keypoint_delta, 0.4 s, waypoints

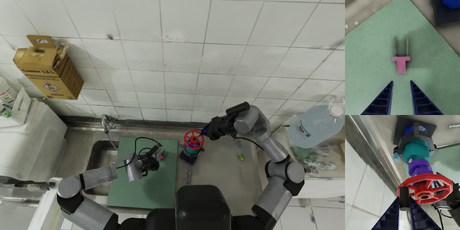R 146 911 396, -47 87 14, -29 0 -96, 17. L -115 1112 305, 32 87 38, 76 0 -66, 30. Camera 1170, -1 88 48, 100 1 0

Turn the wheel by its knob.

R457503522498499493501499505 L500500500503500497497500503
